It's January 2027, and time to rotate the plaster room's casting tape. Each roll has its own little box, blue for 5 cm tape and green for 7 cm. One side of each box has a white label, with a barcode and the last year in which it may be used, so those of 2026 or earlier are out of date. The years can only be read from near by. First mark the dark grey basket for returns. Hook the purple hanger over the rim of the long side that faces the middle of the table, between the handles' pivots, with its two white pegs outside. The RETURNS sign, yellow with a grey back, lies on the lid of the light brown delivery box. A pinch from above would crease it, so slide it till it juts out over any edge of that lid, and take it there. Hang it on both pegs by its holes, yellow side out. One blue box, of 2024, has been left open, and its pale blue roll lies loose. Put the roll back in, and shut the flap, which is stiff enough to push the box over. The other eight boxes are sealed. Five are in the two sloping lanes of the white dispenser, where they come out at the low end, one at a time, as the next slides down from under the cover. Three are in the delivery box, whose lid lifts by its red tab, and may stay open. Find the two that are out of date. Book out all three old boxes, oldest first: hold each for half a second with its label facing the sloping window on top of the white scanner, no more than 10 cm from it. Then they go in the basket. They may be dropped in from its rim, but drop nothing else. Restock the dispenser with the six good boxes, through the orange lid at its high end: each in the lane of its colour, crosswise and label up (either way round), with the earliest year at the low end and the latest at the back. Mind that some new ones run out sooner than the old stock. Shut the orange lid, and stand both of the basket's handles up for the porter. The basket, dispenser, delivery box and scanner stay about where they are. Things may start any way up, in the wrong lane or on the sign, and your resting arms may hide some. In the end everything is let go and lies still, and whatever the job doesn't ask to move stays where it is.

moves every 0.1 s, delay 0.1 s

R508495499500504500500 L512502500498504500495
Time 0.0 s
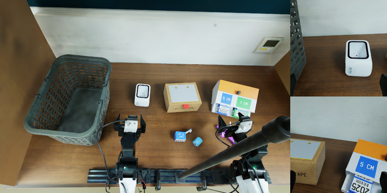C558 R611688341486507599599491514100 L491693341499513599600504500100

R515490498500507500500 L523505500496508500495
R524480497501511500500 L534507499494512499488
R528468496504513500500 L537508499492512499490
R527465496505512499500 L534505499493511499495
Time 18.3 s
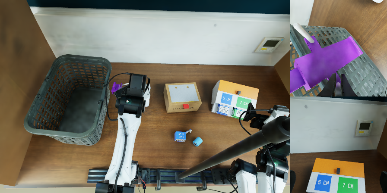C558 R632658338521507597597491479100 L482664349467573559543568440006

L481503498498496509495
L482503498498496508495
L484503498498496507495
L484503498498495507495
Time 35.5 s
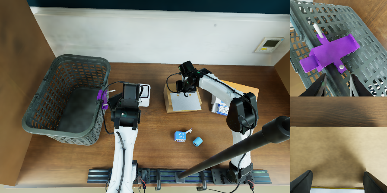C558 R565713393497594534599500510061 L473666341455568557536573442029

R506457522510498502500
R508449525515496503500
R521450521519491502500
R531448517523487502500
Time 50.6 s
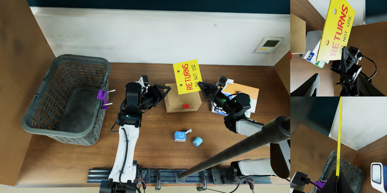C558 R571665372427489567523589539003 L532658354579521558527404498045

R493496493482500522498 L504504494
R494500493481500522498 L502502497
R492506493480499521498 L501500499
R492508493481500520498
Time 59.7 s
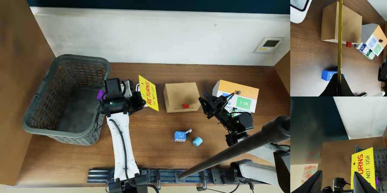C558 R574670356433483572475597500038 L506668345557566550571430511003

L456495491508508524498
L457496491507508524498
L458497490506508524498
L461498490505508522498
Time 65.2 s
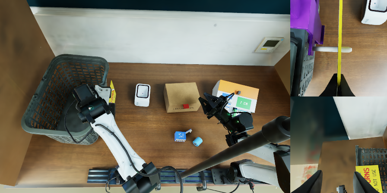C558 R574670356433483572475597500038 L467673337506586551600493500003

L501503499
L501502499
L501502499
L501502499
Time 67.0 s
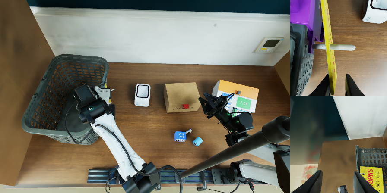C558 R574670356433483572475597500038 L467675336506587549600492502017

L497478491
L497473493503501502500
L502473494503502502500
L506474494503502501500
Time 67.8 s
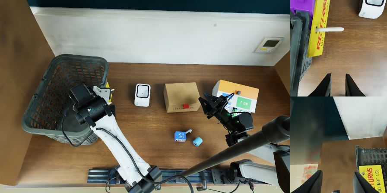C558 R574670356433483572475597500038 L469665329506588547600492503017

L505490502503501501500
L504492502503501500500
L504492502503501500500
L503492501503501500500
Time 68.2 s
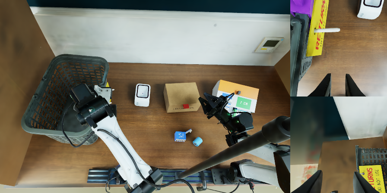C558 R574670356433483572475597500038 L470663329506587548600492502017

L503493501
L503495501
L502497500
hold
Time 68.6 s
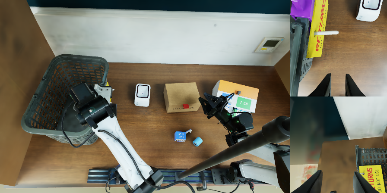C558 R574670356433483572475597500038 L470662329506586550600492502017

hold
hold
hold
R509495504501503500500 L510502504497506503507
R518490509501506500500 L520503507495513505507
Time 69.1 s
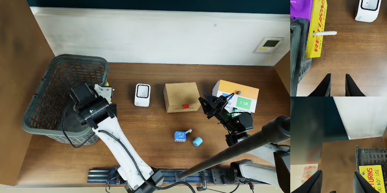C558 R575670357433483573475597500038 L471661329507586550600492500019

R527483513501510501500 L523505508493515506511
R531476516502511501500 L518507507492512507508
R533472517503512501500 L514510507491511508500
R534472518503512500500 L513512507490510508508
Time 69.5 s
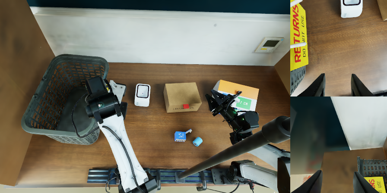C558 R584667361442484580476597502038 L482661332513588545598496480031

R534473517503512500500 L514512507491510508508
R534472518503512500500 L514512508491510509500
R522479512503508500500 L506509506494506507500
R521480511503508500500 L511512507493508509509
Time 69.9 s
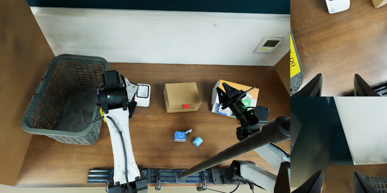C558 R596660366454484587476597505038 L489664334514592537594499465038

R525481512502509500500 L520515509492513510509
R520482510502508500500 L528519512490516511513
R511485506503505500500 L528522513491516512509
R504490503502502500500 L517517510494510511500
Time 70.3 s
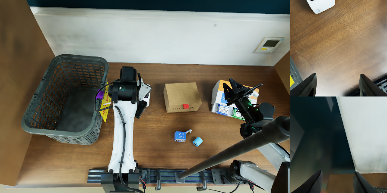C558 R602657369459484590477597507038 L498667336515595528586502450051

R504492503 L517517509495510511509
R504492503 L521519511495511511509
R503492502 L520519511496510510500
R502494502 L521520511496511511508
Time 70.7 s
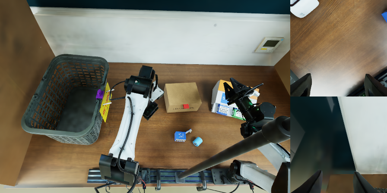C558 R602656369460483590477597508038 L509673337511598518574504433063

R502497502 L524521509497512511508
R502499501 L523521509497511511500
L524523508497511511505
L526525507497512511505
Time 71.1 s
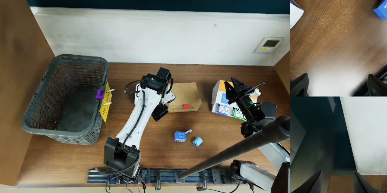C558 R603654369461482590477597509038 L518678338507599512564505423070

L526525507497512511500
L526526506498512511500
L527526505499513510500
L528526504499513510500
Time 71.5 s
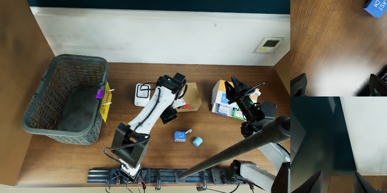C558 R603654369461482590477597509038 L530686337500600505549505413075

L527528502498513511500
L528529502499514511500
L528530501499515510500
L528531500499515510500
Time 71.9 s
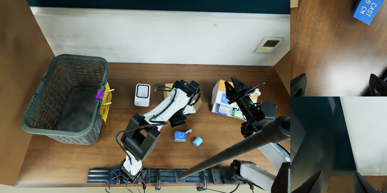C558 R603654369461482590477597509038 L541695335492600501534504406075

L527532499499516510500
L528533498499516510500
L517524500500512508500
L516524500501512507500
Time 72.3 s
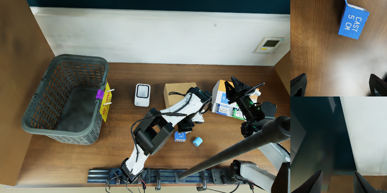C558 R603654369461482590477597509038 L550703332486599499521502402075

L516523500501512507500
L518526499500513507500
L515526499500512507500
L510521501501509506500
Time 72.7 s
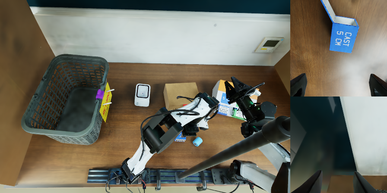C558 R603654369461482590477597509038 L557710330481598499508500400075

L508517502501508505500
L507515503502507505500
L506515503502507505500
L505515502502506505500
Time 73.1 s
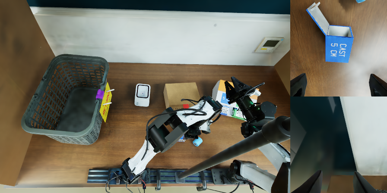C558 R603654369461482590477597509038 L560713328479598498502499400075

L504515503502506505500
L504514503502506504500
L504514503502506504500
L503513504502505504500
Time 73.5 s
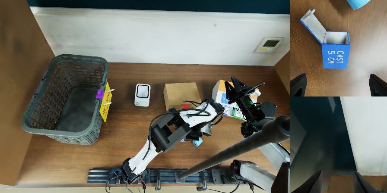C558 R603654369461482590477597509038 L562715327478597499499498400075

L501511504502504504500
L499510505502503504500
L499509505502503504500
L499508505502503504500
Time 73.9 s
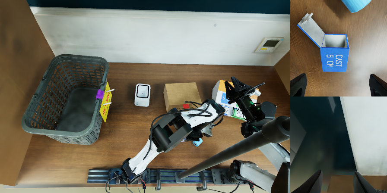C558 R603654369461482590477597509038 L563716327477597499497498400075

L498508505502503504500
L498507504502503503500
L499504503501502502500
L499502501
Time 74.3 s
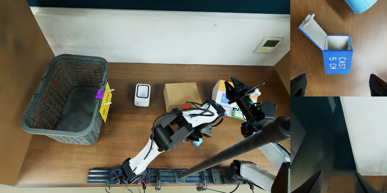C558 R603654369461482590477597509038 L563718328475597501495499400075

hold
hold
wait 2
L498506500
L496513501
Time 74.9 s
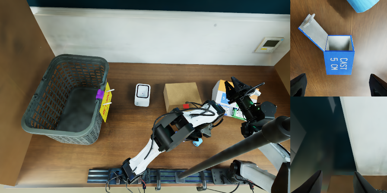C558 R603654369461482590477597509038 L563719328474597501494500400075

L493519500
L487524497498499503500
L485525496498499503500
L484526496498499504500
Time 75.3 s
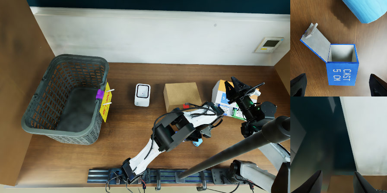C558 R603654369461482590477597509038 L564723329477597503494502400075

L483525496498499504500
L483525497498499504500
L484518497498499504500
L485511497498499504500
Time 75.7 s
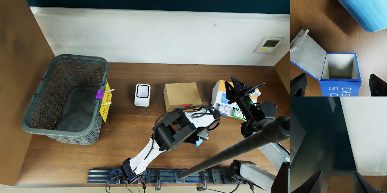C558 R603654369461482590477597509038 L563730328477597503493502400075

L487507499498499503495
L489506499498498502495
L489506499498498502490
L488506499498498502490
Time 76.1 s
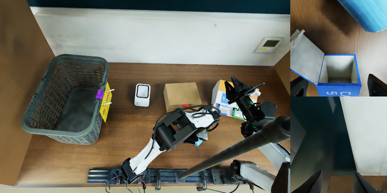C558 R603654369461482590477597509038 L562731328476597503492501400069

L491504499499498502490
L495502499499499501490
L499500499500500500490
L499500499500500500490
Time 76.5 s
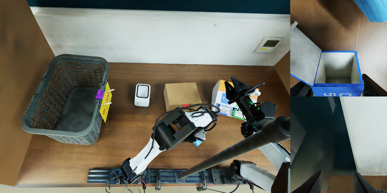C558 R603654369461482590477597509038 L560732328474597502494500400053

L499499500500500500490
L500499500500500500490
L501499501500500500490
L501499500500500500490
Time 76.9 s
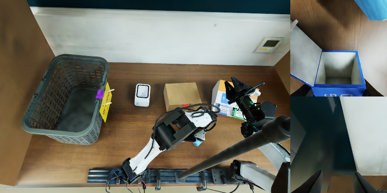C558 R603654369461482590477597509038 L559732328474596501494500400042

L501499501500500499495
L501499501500500499495
L500489500500500500495
L501479500500500500505
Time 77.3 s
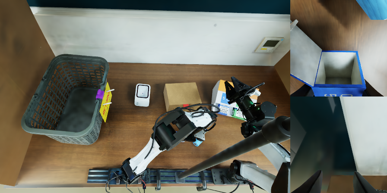C558 R603654369461482590477597509038 L559732328474596501494500400042

L503470501
L508463505502500496500
L510469506503500494500
L510476505504500494500
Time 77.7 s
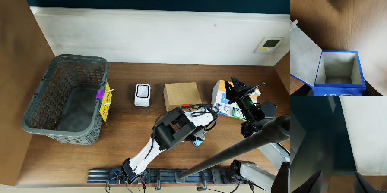C558 R603654369461482590477597509038 L558727327470595499494497400042

L508482504503500495500
L507485504503500496500
L507485504503500496500
L507485504503500496500
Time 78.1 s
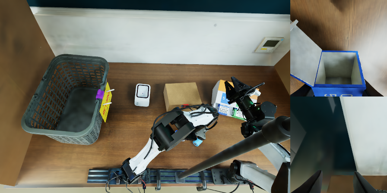C558 R603654369461482590477597509038 L558726327471596500494498400042

L506487503502500496500
L504491502502500497500
L502497500
hold
